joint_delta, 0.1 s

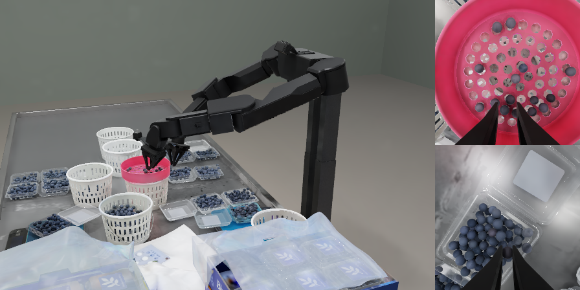R joints -52 37 77 -79 -66 -12 56, 507 -203 67, 26 15 -95, 48 -87 0, 11. L joints 73 -3 -75 23 64 -30 -59, 660 41 168, 22 -25 -94, -77 -64 -1, 21. Camera 997 1681 858, -33 -88 -34, -94 35 0

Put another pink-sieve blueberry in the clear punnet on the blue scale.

R505490503522501506491499 L496530493434494475520501
